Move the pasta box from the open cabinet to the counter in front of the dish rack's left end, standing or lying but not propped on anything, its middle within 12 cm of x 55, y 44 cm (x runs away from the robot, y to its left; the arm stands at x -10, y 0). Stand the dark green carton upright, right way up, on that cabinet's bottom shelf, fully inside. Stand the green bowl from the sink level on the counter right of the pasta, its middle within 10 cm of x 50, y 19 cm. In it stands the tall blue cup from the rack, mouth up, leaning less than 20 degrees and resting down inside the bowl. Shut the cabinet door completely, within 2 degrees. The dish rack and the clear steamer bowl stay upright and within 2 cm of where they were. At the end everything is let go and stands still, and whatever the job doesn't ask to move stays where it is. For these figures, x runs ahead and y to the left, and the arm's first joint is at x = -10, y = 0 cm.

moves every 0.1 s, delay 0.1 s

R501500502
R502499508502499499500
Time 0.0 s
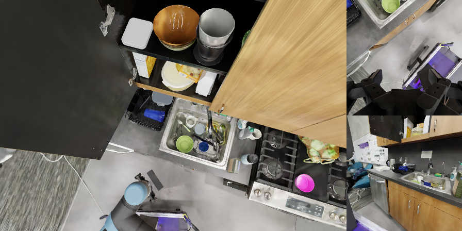C574 R465758231502600500560499420085

R505498517505498499500
R507497526509497498500
R509496534511496497500
R510494541513495496500
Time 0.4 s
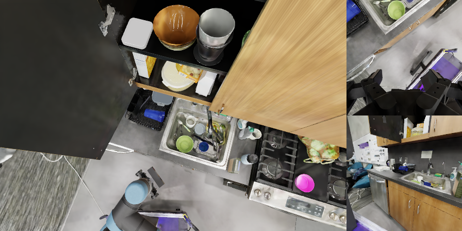C574 R467757239505599510562505422085

R510492547514493495500
R511489552517492495500
R510485556518491494500
R509482558520490493500
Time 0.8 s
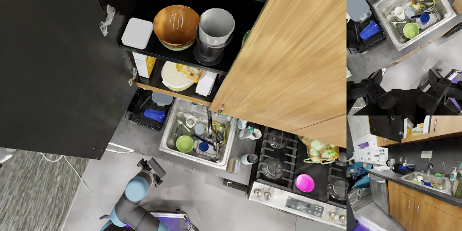C574 R472752258510594532570516430085

R507479559520489492500
R505476559522489492500
R501473557522488491500
R498470555522488490500
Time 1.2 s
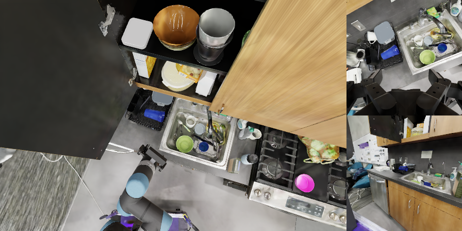C574 R474742280514580558580525446085

R495469551522487489500
R492469547522487489500
R489468541522487489500
R486469536520487488500
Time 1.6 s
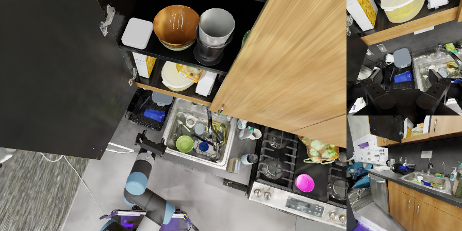C574 R472729297513558580591525467085

R484470530519488488500
R482472525519489488500
R481474520518490489500
R481477516517490489500
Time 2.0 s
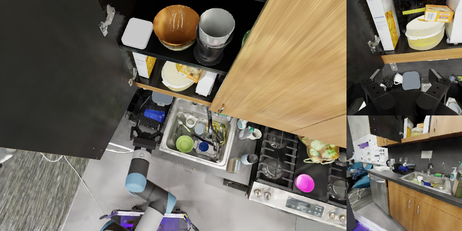C574 R467717307508534594598516486085

R481481512514491490500
R483484508513492491500
R484487506511493492500
R487490504509495493500
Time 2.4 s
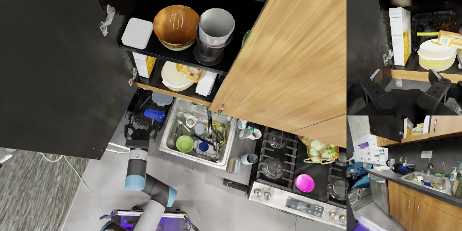C574 R461710310501516599600505498085

R489495503506496495500
R493498501503498498500
R497501501
R499503500
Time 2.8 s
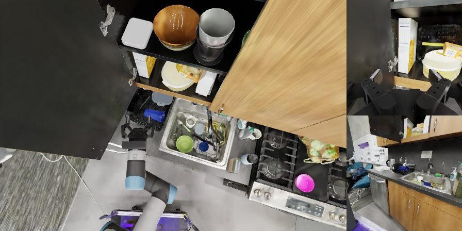C574 R458707311499510599600500501085

R499503500
R499503500
R499502501
R500502500
R500502500
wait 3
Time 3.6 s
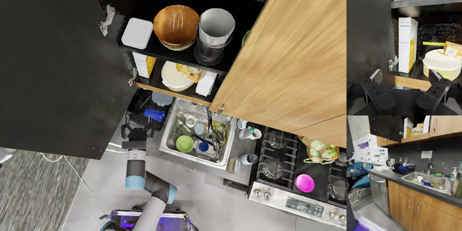C574 R458708311498511599600500501085

R500499504
R502494514501498500500
R504486528501496500500
R506480542502494500500
R508475553502494500500
R508475561503493501500
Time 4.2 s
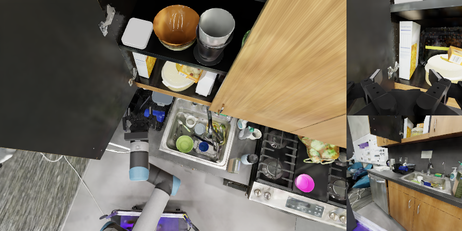C574 R460702324492508599600500508085

R507475566503491501500
R506478568503490501500
R504481567503490500500
R502485564503491501500
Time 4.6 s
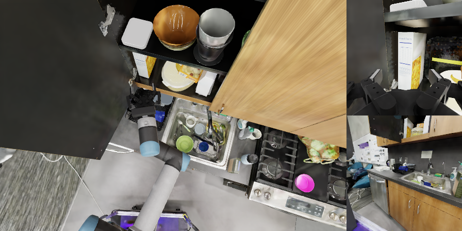C574 R462693349481505598598500519085

R500490559503491501500
R499494552502491501500
R498498544502492500500
R497501535501493500500
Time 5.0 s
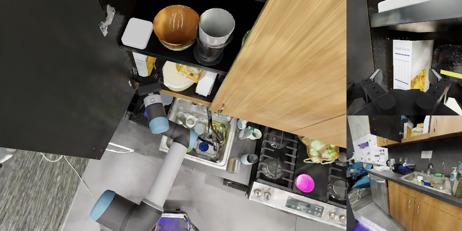C574 R463690368470501596596500530085

R497502525501495500500
R498503515501497500500
R499502507
R499501502
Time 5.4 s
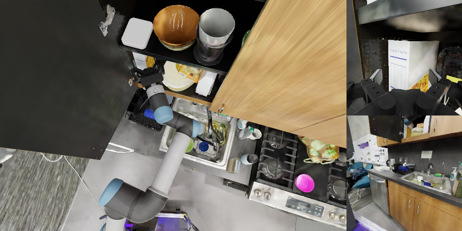C574 R462691375466500594594500534085

hold
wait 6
R497500505
R495500509
R494500513500499500500
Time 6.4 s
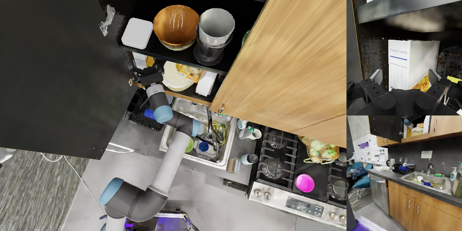C574 R461691377466500594594500534085

R494500513
R494500514
R493500513
R495500513499499500500
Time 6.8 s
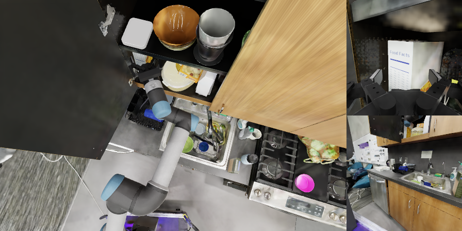C574 R459691381465500594594500535085

R496501512
R499501511
R500501511
R502501510
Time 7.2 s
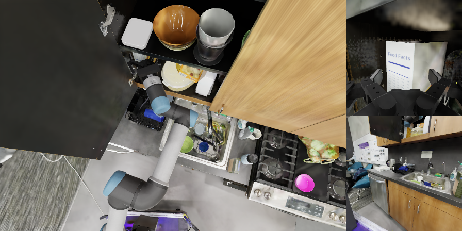C574 R458691385464500593593500536085

R502501509500501500500
R504501503500506500500
R506501498500510500500
R508501494500514501500
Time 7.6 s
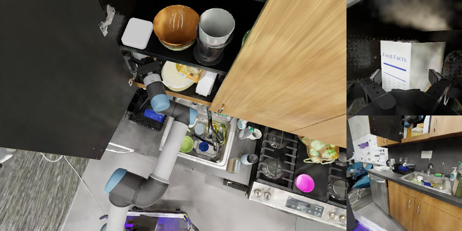C574 R459691387470500595595500530085

R509498493500515500500
R509497492500516500500
R509496491500516500500
R509496491501516500500
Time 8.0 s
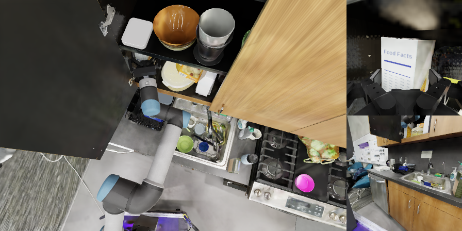C574 R462692385489501599599500511085

R509496491501516500500
R508496492500514500500
R507496493500512500500
R506496499500507500500
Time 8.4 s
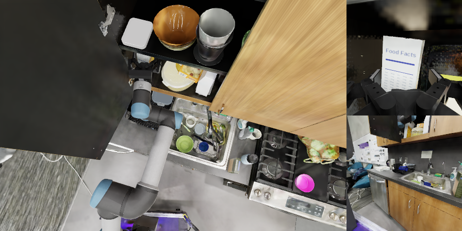C574 R465692383507501600600501493085

R505496504500504499500
R505497507
R505499507
R504500506
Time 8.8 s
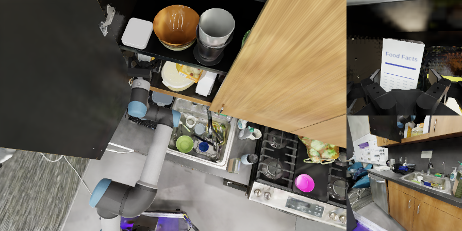C574 R466691385510500599599500490085

R504500506
R505500506
R505501506
R505501506
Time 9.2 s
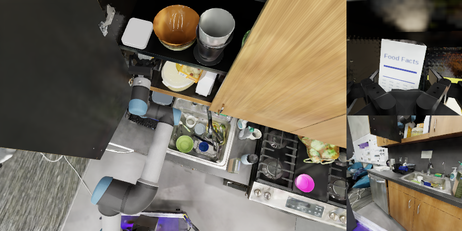C574 R467691387510500599599500490085

R505501505
R505501505
R505501504
R505501503
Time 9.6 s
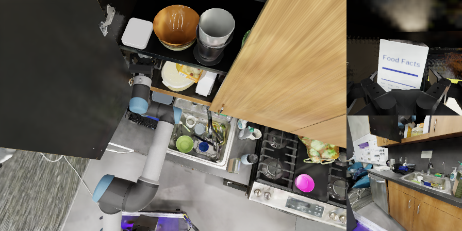C574 R468691389510500599599500490085

R504501502500501500460
R504502501500501500460
R503501500500500500460
R503501500500500500460
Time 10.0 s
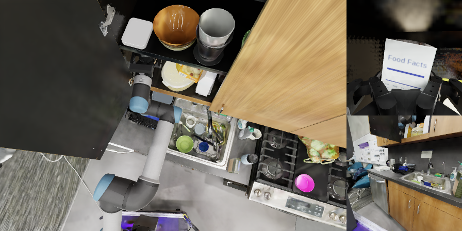C574 R468691389510500599599500490055

R503501500500500500460
R502501500500501500460
R501500500500500500460
R501500500500500500460
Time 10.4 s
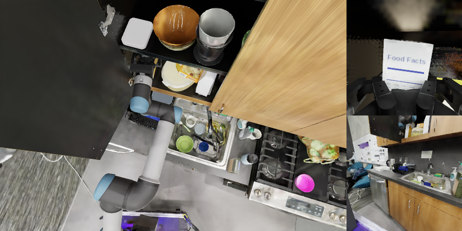C574 R468691389511500599599500489054

hold
hold
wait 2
R500495500
R500489500
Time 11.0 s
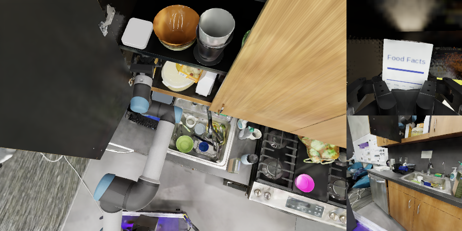C574 R469691389510500599599500490054

R500490500
R500494500
hold
R500498499
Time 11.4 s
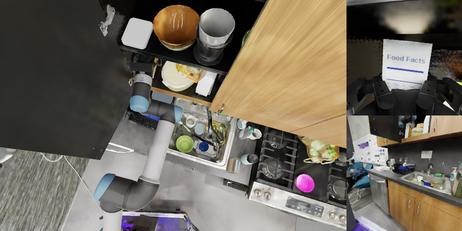C574 R469689389510500599599500490053

R500498499
R500498499
R500497499
R500497499
R500497499
R500498499
R500498499
R500498499
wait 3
R499498495
R497497483
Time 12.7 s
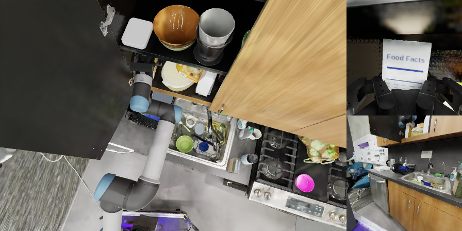C574 R469688389510500599599500490053

R494497466500498500490
R490498452
R488501445500497500490
R488502448
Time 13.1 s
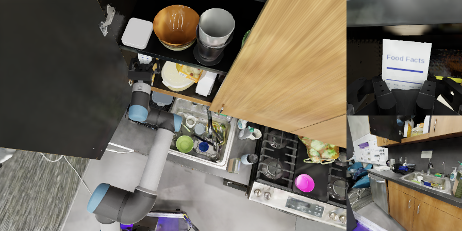C574 R466688374508500600600500492053

R492504463
R496502483
R499501496
hold
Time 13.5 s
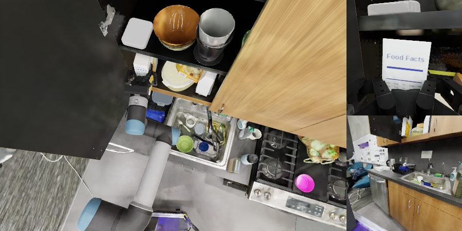C574 R464688365507500600600500493053

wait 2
R499501497
R496500488
R493499474501503500490
R489499459502505499490
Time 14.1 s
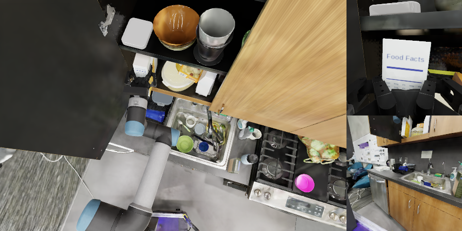C574 R463688361508500600600500492053

R486500446503507499490
R484502435504507499490
R483505426504507499490
R483509419504508499490
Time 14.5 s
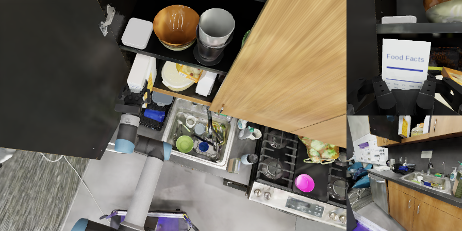C574 R458689339517495598598499483053

R483512414504508499490
R484515413504508499490
R486518416503507500490
R488519423503507500490
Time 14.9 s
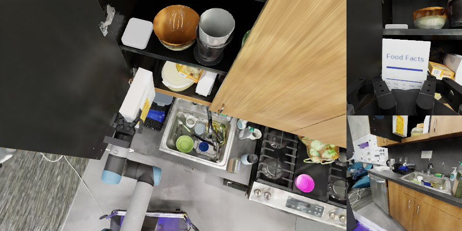C574 R452694307527490596596499473053

R491518435503506500490
R493515450502504500490
R496511469
R498505486
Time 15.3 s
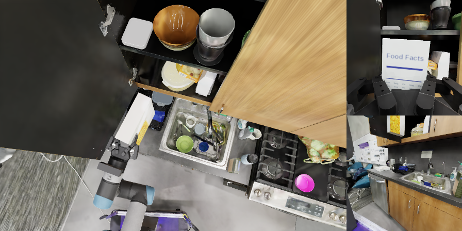C574 R450700287533488594594500467053

R499501497
hold
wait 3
R496509501
R487530501498501502490
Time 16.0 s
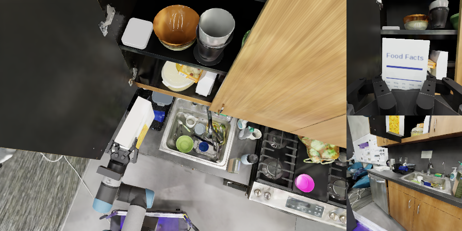C574 R450700286533488594594500467053

R474560499496501504490
R460587491494502506490
R451605478492501506490
R447612461491502505490
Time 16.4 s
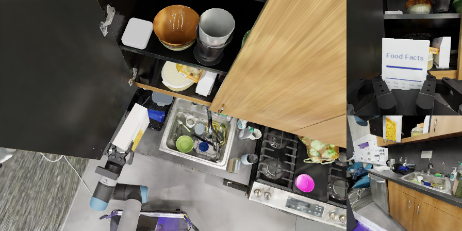C574 R437727283535496593594504465053

R450610445490502504490
R458599433491502502490
R469583427491502501490
R480564430493502499490
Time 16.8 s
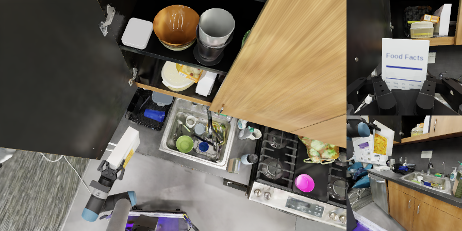C574 R421763261538507592593503462053

R489544443495502499490
R496527463497501498490
R499512483
R499504495
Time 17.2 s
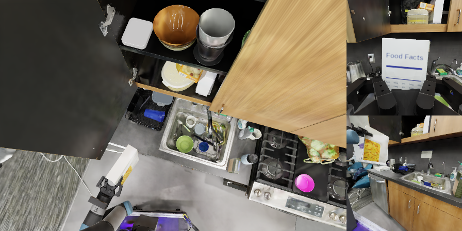C574 R419775245539511591592500460053

R499501500
hold
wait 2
R497502504
R490506516500498500490
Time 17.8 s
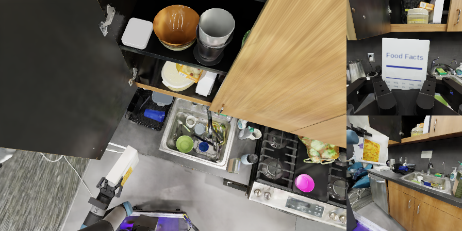C574 R418775245539511591592500460053

R479512534501496500490
R469520552502494500490
R461527565502494499490
R456535574503493499490
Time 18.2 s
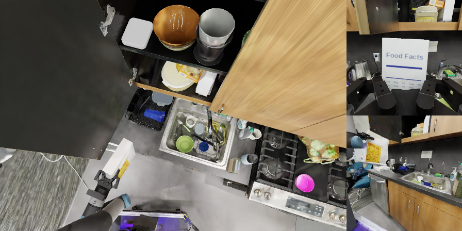C574 R408781261534509594594501466053

R452542579503492498490
R451550579504491498490
R452554576504491498490
R456558570504491498490
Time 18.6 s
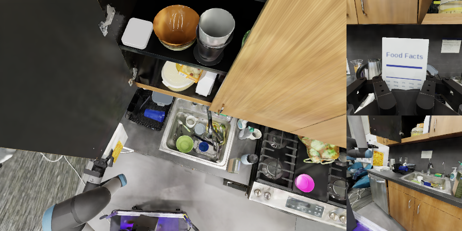C574 R391797290523504597597500477052

R460559562504492497490
R465558553504492497490
R470553543504493497490
R477545533503494498490
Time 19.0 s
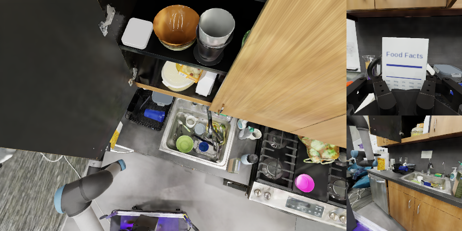C574 R377818311513498599599498487052

R484535523503496498490
R492523513
R497512506
R500504502
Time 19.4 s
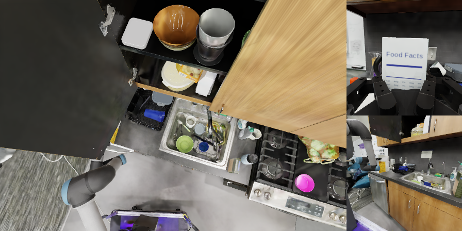C574 R372827317509495599599496490052

R501502500
R501502500
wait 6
R500501500
R500502500
R500503500
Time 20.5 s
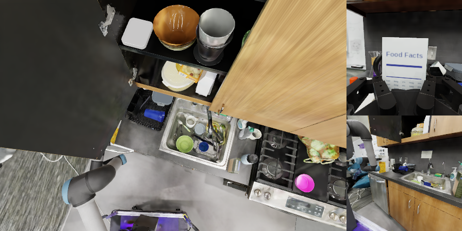C574 R372828317510495599599496490052

R500502500
R500502500
R500502500
R500502500
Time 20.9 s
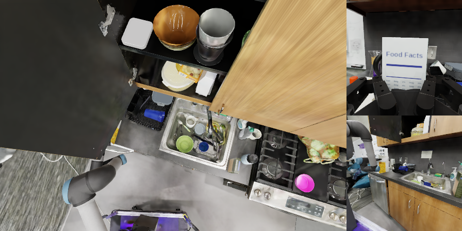C574 R372829317510495599599496490052

R500501500
R500502500
R500503500
R500503500
R500503500
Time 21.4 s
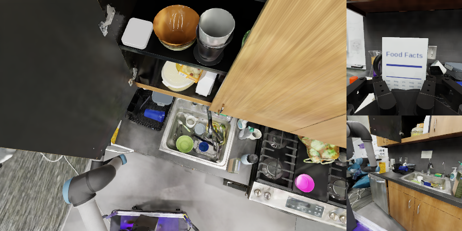C574 R372829317510495599599497490052

R500500500
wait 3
R500500500500500500533
R500500500500500500533
R500500500500500500533
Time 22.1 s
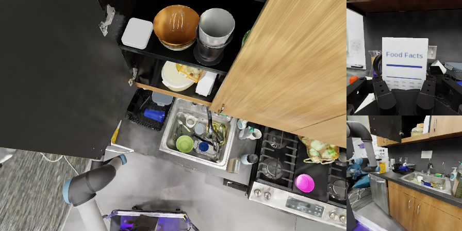C574 R372829317510495599599496490061

R500500500500500500524
R500500500500500500512
hold
hold
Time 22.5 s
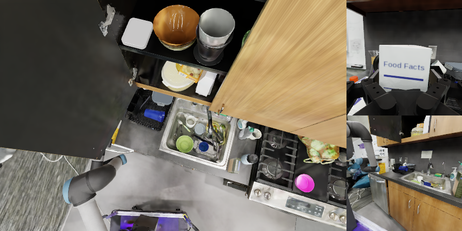C574 R372829317510495599599496490085

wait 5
R499490486
R498480473
R496468457
R494463452
R493460447
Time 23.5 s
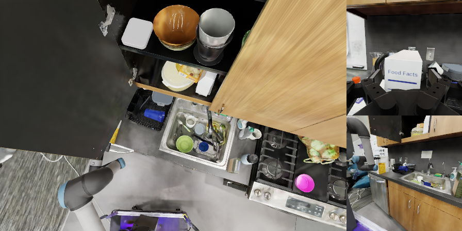C574 R372821304510495599599496490085

R494459448
R494462451
R494464455
R496478472
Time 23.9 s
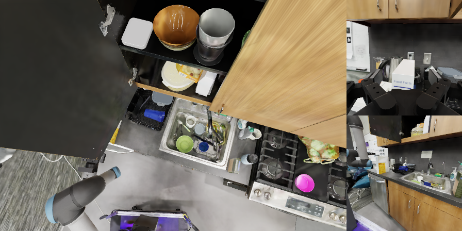C574 R370807286510495599599496490085

R498489488
R499499499
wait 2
R502498503
R512494511498501498500
R527489523496503496500
